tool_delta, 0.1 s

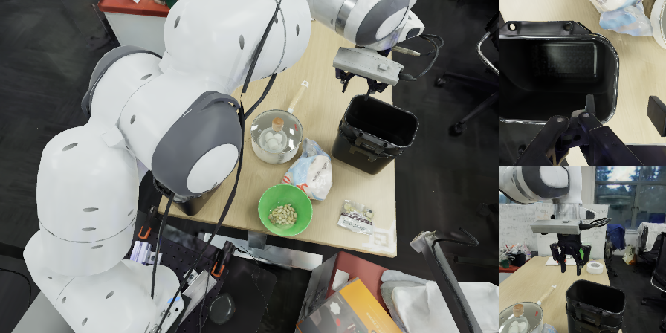R 272 606 511, 5 100 -4, -87 7 48, 56. Camera 885, -1 90 44, 100 1 0

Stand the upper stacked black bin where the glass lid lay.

R502500537499500499499
